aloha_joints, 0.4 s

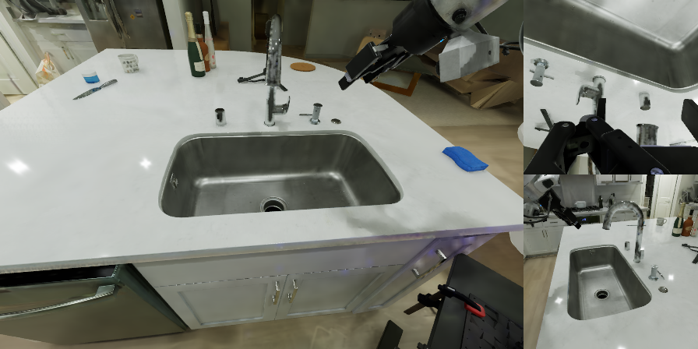R joints -5 -14 3 -124 -13 146 18, 621 -36 1122, 58 -14 -80, 22 98 -2, 72. Camera 445 428 1277, 49 -53 -69, -71 -70 3
[-0.090, -0.246, 0.061, -2.158, -0.221, 2.543, 0.313, 0.82]

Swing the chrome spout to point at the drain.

[-0.143, -0.078, 0.137, -1.992, -0.458, 2.625, 0.600, 0.82]
